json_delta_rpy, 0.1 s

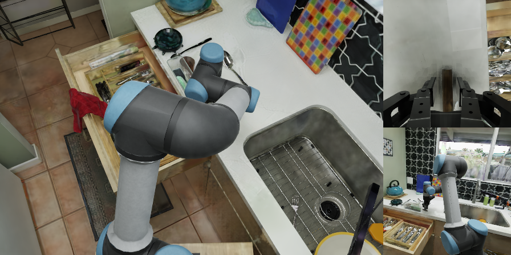R 618 -119 36, 1 -1 -100, -32 95 -1, 27. Camera -91 -41 1058, 51 -1 -86, -2 -100 0

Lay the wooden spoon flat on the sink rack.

{}
